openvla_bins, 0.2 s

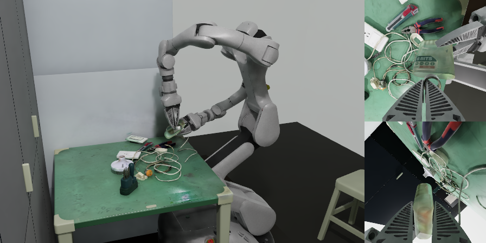R -33 44 2045, -65 28 -71, 54 82 -18, 49. L -42 22 1937, 12 95 28, 87 -24 43, 5. Camera 877, 0 -94 -34

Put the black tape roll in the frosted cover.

128 128 128 128 128 128 83 126 127 132 128 128 129 2
